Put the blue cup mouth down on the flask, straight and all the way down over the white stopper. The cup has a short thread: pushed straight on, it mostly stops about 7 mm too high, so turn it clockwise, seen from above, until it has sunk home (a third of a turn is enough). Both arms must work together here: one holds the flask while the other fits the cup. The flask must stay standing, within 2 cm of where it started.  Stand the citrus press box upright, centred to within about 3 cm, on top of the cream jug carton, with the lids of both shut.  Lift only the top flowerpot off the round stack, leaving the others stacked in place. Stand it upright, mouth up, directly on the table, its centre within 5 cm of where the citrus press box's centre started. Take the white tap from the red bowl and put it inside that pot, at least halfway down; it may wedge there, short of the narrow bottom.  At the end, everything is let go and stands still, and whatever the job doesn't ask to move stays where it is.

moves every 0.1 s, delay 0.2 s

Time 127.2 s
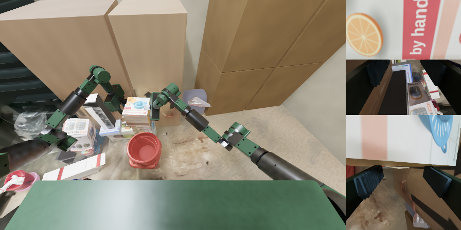C551 R460649378466581548501450586072e555616305 L418647375513599500500500400054e368609311 E500552

L502500500
L502500500
L503500501
L502500500
hold
L503500500
L503500501
L502500501
hold
L502500500
R503499500 L499500500
R508499500 L496500500
R513498500 L492499500
R517497500 L489498500
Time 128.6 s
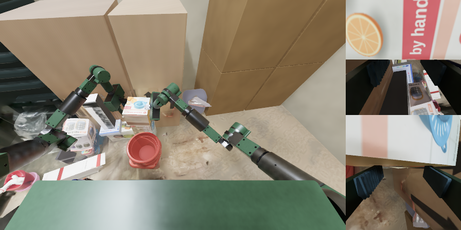C551 R461648378465580548501449586072e556616305 L418646375514599500498501400054e368609311 E500552

R515488495 L491492497
R511478490 L492487493
R507470484499501500500 L494479487
R505465480e494498499 L496473484
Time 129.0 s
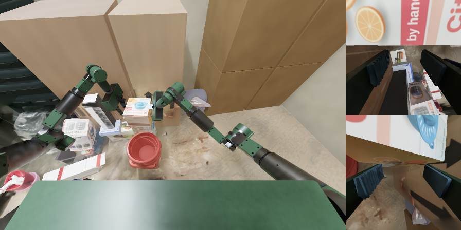C551 R465642374464580547500449586072e559617305 L416643373515599500498501400054e366608310 E500552

R504472484499502500500e491498498 L497474485
R503481488498503500500 L497476486e486485502
R509491492494506499500 L498483490e484483502
R513498495491509498500 L497489494
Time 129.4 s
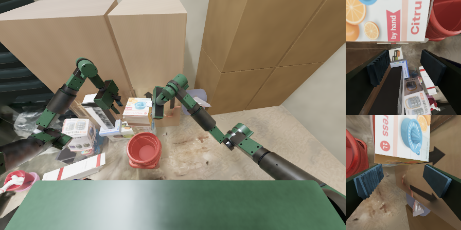C551 R467631367465582546503452588072e557616306 L415632366515599500498500400054e363605311 E500552

R527510496487514497488 L498495497
R540520497484517496488
R548528498482518495486 Le489489500
R553532499480519495488 Le487487500
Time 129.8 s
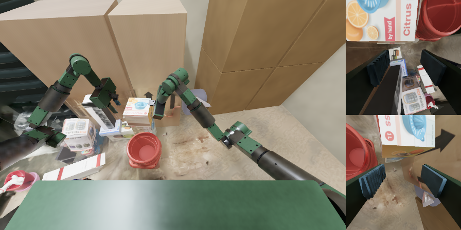C551 R477633364476591535519469593062e556614307 L415629365515599500498501400054e359601311 E500552

R545526499482517495492 L498499500
R537520498485514495495
R525513498490509497500
R516507500494506498500 Le491489500
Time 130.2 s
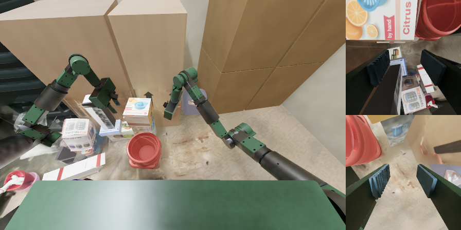C551 R497645363490599513542492590048e559615307 L414629365515599500498501400054e356599311 E500552

R509504500497503499500 Le492491500
R503501501
hold
hold
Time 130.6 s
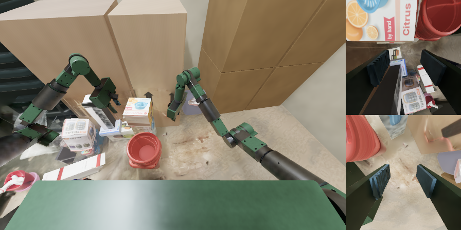C551 R500647362492599508546497589047e560615308 L415629365515599500498501400054e355597311 E500552

hold
hold
hold
hold
B499505500
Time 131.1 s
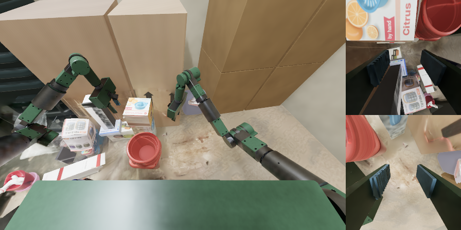C551 R500647362492599508546497589047e559615308 L415628365515599500498501400054e354597311 E500552

B496509500
B494513500
B493516500
B492516500
B492517499
B491516500
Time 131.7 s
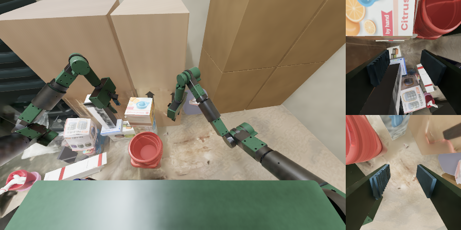C551 R501647362492599508546497589047e560615308 L415628365515599500498501400054e355597311 E500552

B491517500
B491516500
B492517500
B492516500
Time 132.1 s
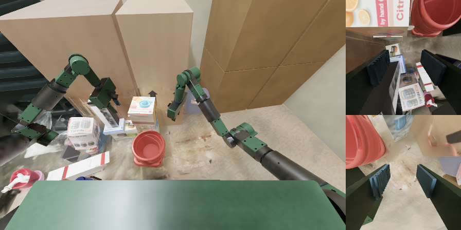C551 R501647362492599508546497589047e560615308 L415628365515599500498501400054e355597311 E500552

B492516500
B491516500
B491516500
B491517499
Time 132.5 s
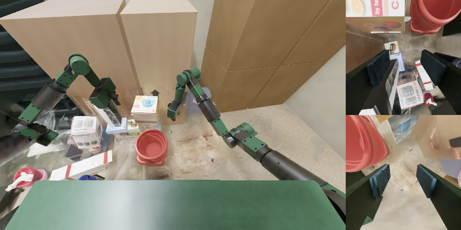C551 R501647362492599508546497589047e560615308 L415628365515599500498501400054e355597311 E500552

B492517500
B492517500
B492517499
B491516500
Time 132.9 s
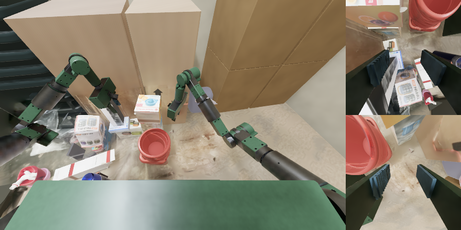C551 R501647362492599508546497589047e560615308 L415628365515599500498501400054e355597311 E500552

B491516500
B491516500
B492516500
B492516500
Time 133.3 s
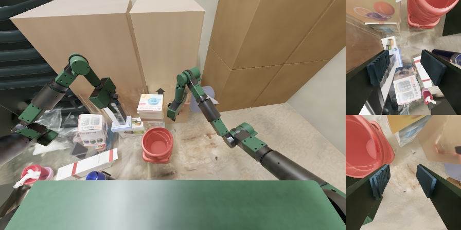C551 R501647362492599508546497589047e560615308 L415628365515599500498501400054e355597311 E500552

B492517499
B491517499
B491517500
B491516500
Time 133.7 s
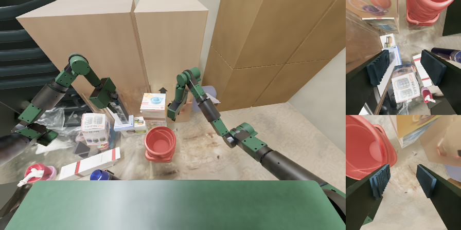C551 R501647362492599508546497589047e560615308 L415628365515599500498501400054e355597311 E500552

B491516500
B492516500
B492516500
B492517500
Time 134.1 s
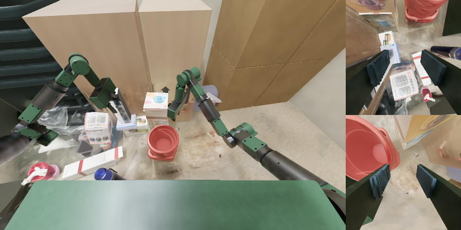C551 R501647362492599508546497589047e560615308 L415628365515599500498501400054e355597311 E500552

B491517500
B491517500
B491516500
B491516499
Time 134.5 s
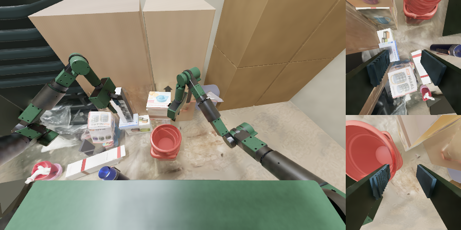C551 R501647362492599508546497589047e560615308 L415628365515599500498501400054e355597311 E500552

B494512499
B496508500
hold
hold
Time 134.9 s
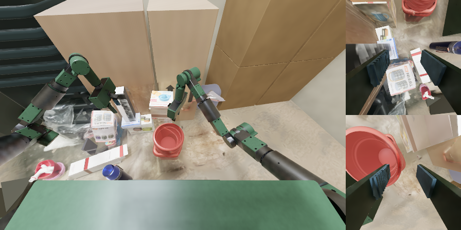C551 R501647362492599508546497589047e560615308 L415628365515599500498501400054e355597311 E500552

hold
hold
R501508497
R503515495
R504528493
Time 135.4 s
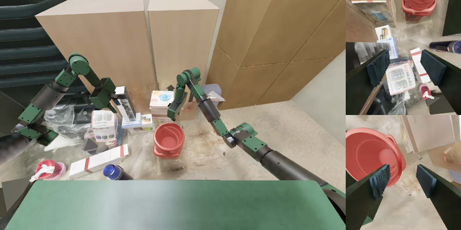C551 R501647362492599508546497589047e561616307 L415628365515599500498501400054e355597311 E500552

R504538492
R502538496
R499535500
R499525501
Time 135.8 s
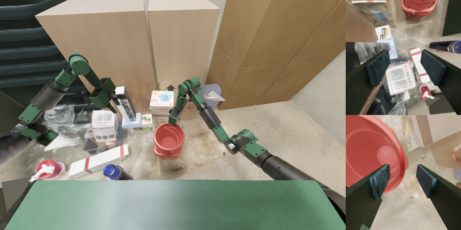C551 R502661359492599508546497588047e563622302 L415628365515599500498501400054e355597311 E500552

R499516500
R499508500499500500460
R500502500499500500460
R500500500500500500470
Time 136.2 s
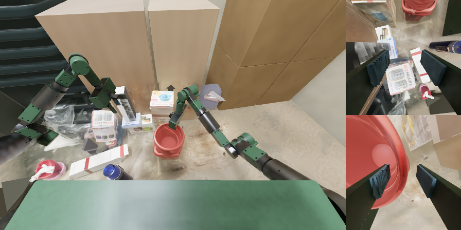C551 R502669360492599507547497588030e564625300 L415628365515599500498501400054e355597311 E500552

R500500500500500500482
R500500500500500500482
R500500500500500500483
hold
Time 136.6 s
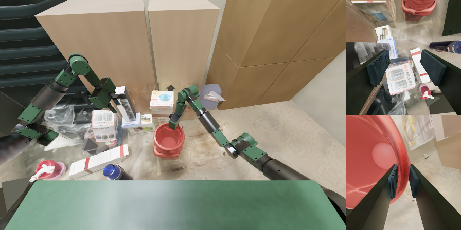C551 R502669360492599507547498588019e564624300 L415628365515599500498501400054e355597311 E500552

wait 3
R500494500
R500488501
R500480501
R500475500
R499464500
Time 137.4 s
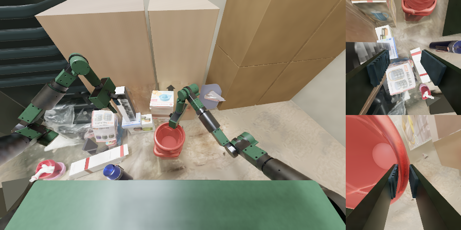C551 R502665360492600506547498588018e563622302 L415628365515599500498501400054e355597311 E500552

R499455501
R499448502
R499445501
R501449501500501501490
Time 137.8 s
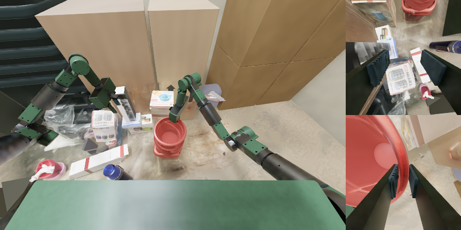C551 R503647360493600507547497588018e561616307 L415628365515599500498501400054e355597311 E500552

R502454501500503501490
R504466501499506502490
R506477501498507504490
R516486502497511505490
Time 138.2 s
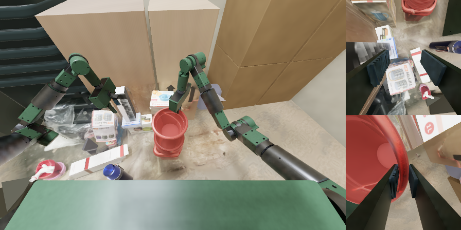C551 R504627361491599507551498586017e560608313 L415628365515599500498501400054e355597311 E500552

R525491504497516506490
R540494506496519507490
R552496508495520508490
R558501510496520507490e541514500
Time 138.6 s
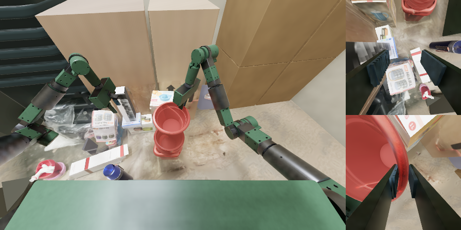C551 R514622362483598505568508573017e565609314 L415628365515599500498501400054e355597311 E500552

R559506510496520506490e543514499
R558512512496521505490
R556516513496521504490
R551525514495522504490
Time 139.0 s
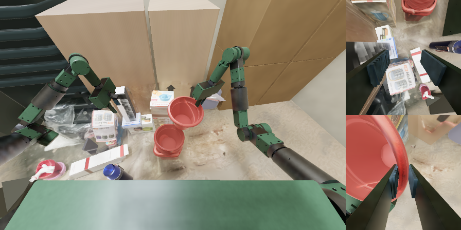C551 R539624367475597505585519549017e580615312 L415628365515599500498501400054e355597311 E500552

R546533515495524504490
R533544514495525503490e524521481
R520551514495526502490e516521480
R505555512495524500490
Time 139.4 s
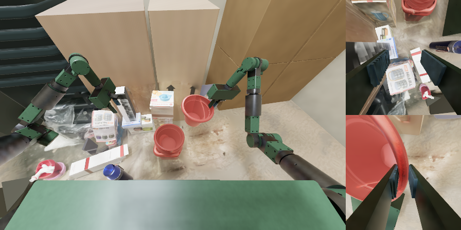C551 R558638374472596508595527513017e590622307 L415628365515599500498501400054e355597311 E500552

R493557511495523499490
R484557508496521499490
R478555506496520499490
R475554505495521498490
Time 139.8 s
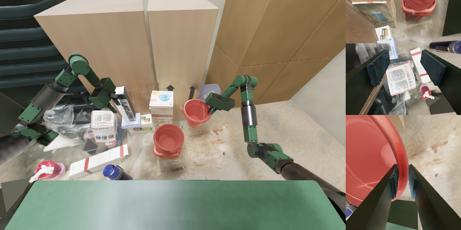C551 R558663379477597511594525477017e588630299 L415628365515599500498501400054e355597311 E500552

R475553504495521497490
R480548502495518496490
R485543501495517496490
R492535500497510498490
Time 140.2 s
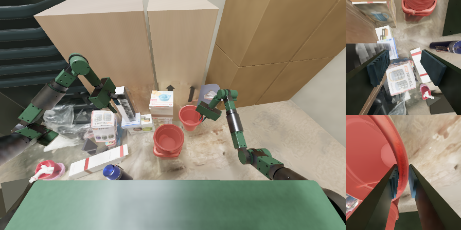C551 R548686380486599510583517447017e579632295 L415628365515599500498501400054e355597311 E500552

R496528500
R499520500
R500514500
R500510500
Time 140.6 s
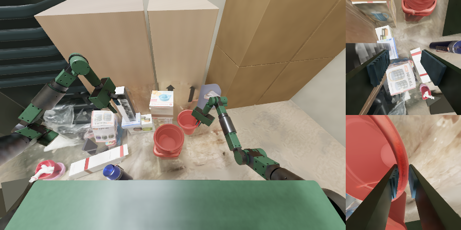C551 R546699380488599508579514440017e575632294 L415628365515599500498501400054e355597311 E500552

R500508500
R499505500
hold
hold
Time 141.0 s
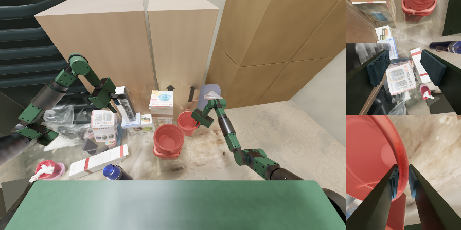C551 R546702380488599508579514440017e575632294 L415628365515599500498501400054e355597311 E500552

hold
R500500500500501500526
R500500500500501500526
R500500500500501500516
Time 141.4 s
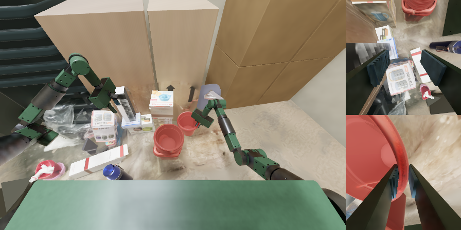C551 R546702380488599508579514440026e575632294 L415628365515599500498501400054e355597311 E500552

hold
hold
hold
R500495500
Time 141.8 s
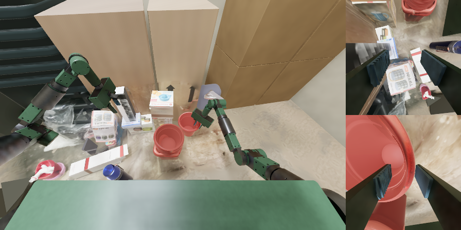C551 R546702381488599508578514439042e575632294 L415628365515599500498501400054e355597311 E500552

R500489500
R500482500
R500477500
R500473501
R500470500
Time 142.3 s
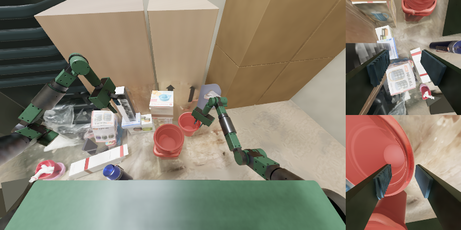C551 R546695381488599509578515439042e575632294 L415628365515599500498501400054e355597311 E500552

R500477500
R500486501
R500494500
hold
